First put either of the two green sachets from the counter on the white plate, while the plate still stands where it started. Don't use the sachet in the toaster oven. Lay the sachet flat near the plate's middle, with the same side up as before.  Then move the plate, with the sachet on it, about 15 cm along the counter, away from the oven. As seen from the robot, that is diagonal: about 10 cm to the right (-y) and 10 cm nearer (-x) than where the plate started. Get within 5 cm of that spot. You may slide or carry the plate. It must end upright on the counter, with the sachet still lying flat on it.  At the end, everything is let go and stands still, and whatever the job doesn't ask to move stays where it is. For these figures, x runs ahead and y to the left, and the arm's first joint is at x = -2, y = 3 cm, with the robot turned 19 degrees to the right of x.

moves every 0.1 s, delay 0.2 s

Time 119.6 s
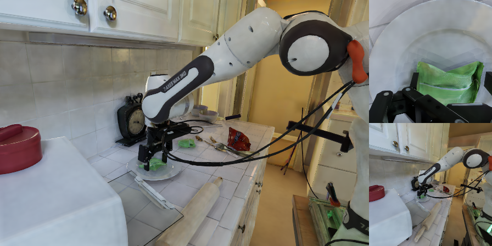C518 R480611442500600500435500424087e568492380

R502501500
hold
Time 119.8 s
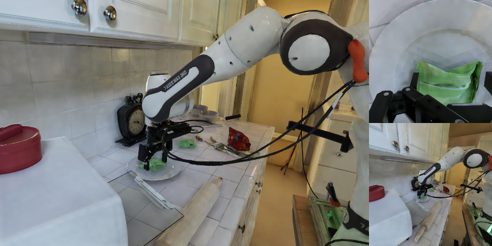C518 R480611441500600500435500424087e568492380

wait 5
R501496500
R500491500
R502479501499502501500
R503468502498503503500
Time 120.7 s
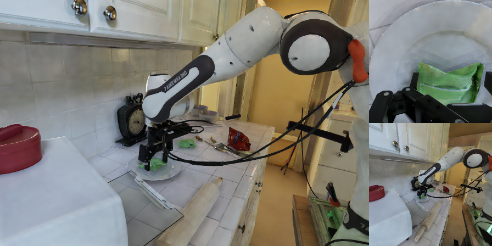C518 R480611441500600500435500424087e568492380

R510464505494507508460
R518465507491511512460
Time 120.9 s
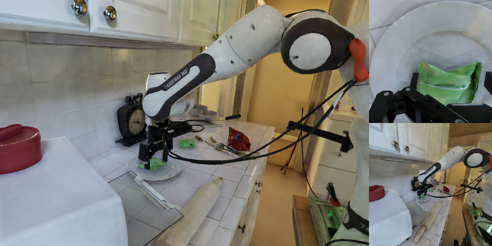C518 R480609441500600500435500424087e569491380

R524474508488514516460
R527481509487514518460
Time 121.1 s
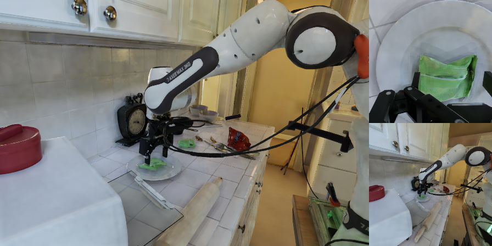C518 R480605442498600499434498425084e571489380

R526488509487514520468
R524492508488514520478
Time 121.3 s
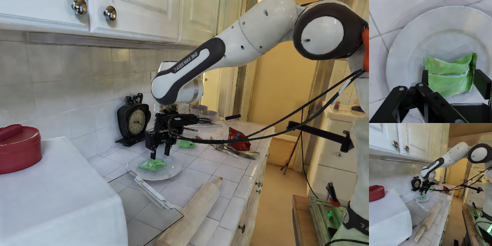C518 R484599444490599492429488431059e577484382

R522495507488515521488
R522496508489515520500
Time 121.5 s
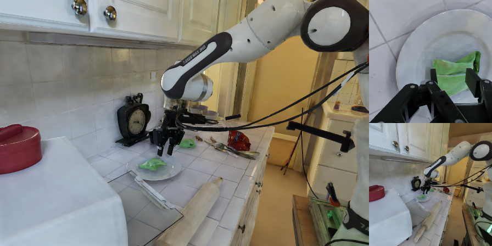C518 R487598445483598488427479435044e580481384

R522497509489516520500
R523498511490516519500
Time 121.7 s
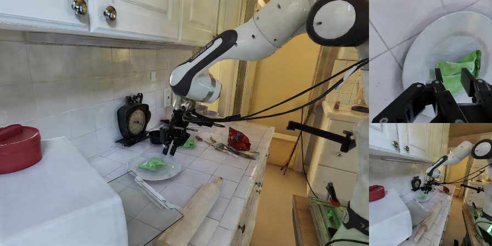C518 R491597446471594481425465444032e585478386

R525500513490516519500
R526502515490516519500
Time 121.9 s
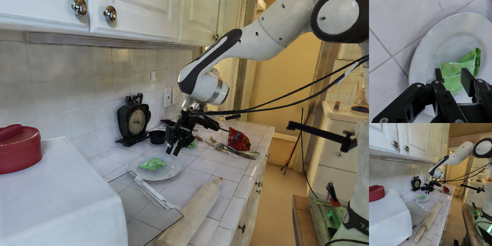C518 R494597447463590478425457450032e588477388

R527506515491515517500
R525507513492513515500
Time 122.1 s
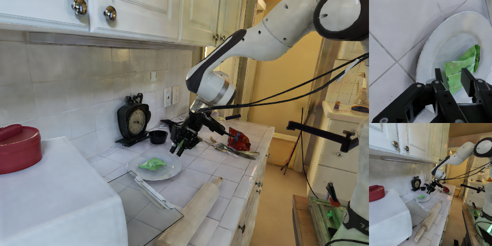C518 R498598449451584475427445460032e591476390

R521507511493511512500
R514504508495508509500
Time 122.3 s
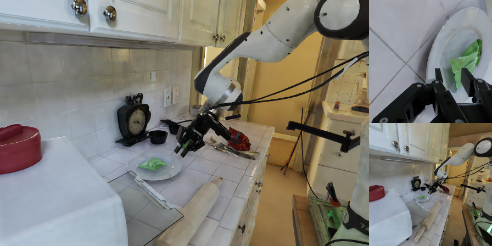C518 R502599451442578475429437468032e593475391

R509505506497505506500
R506506506499504503500
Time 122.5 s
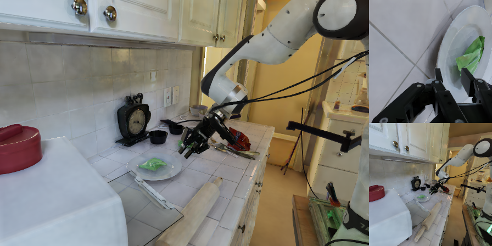C518 R505600452437574475431433473032e594475393

R505508506499503502500
R504510507500503502500
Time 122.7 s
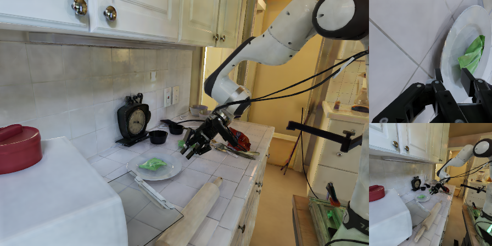C518 R506601452435572475433431475032e595475393

R505511508500503502500
R504513508500503501500
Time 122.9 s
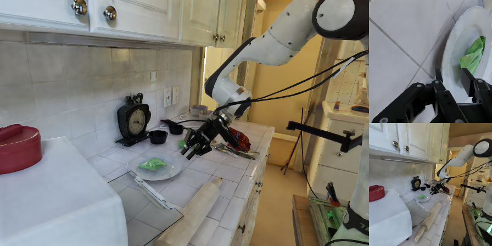C518 R507601452435572475433430475032e595475394

R502515508499503501500
R501513508499503501500
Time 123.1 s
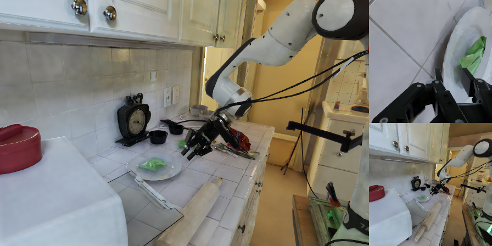C518 R507602452435571475433430475032e595475394

R500511509500503501500
R500509510500504500500
